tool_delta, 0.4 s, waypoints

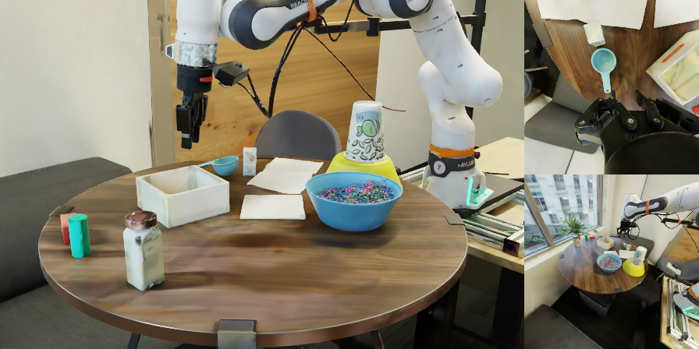R -158 339 1222, -10 99 2, -21 0 -98, 48. Camera 431, 0 32 95, 100 0 0

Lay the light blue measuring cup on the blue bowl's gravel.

R517463506501509495499
